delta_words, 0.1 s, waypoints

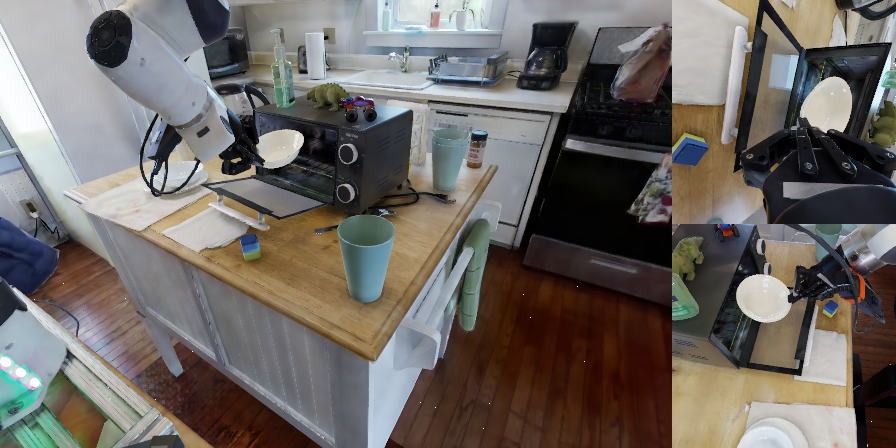R -177 265 671, 28 72 63, 27 -69 67, 3. Camera 413, -2 54 84, 100 4 0

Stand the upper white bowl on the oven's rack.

R right 27 down 10 away 39 tipaway 2 close 3
